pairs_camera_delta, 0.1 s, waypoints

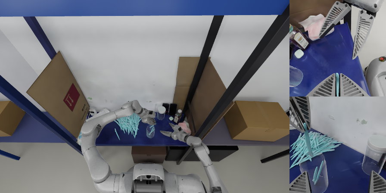R 195 292 1232, -55 -15 82, 75 -52 41, 107. L 88 244 1193, 53 54 66, -20 83 -53, 5. Camera 1358, -1 -63 -77

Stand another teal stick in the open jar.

R: position x=+0 y=+0 z=+0 grip=+2 | L: position x=-5 y=+12 z=+24 rotation rx=-2.1 ry=-0.4 rz=-3.2 grip=-3
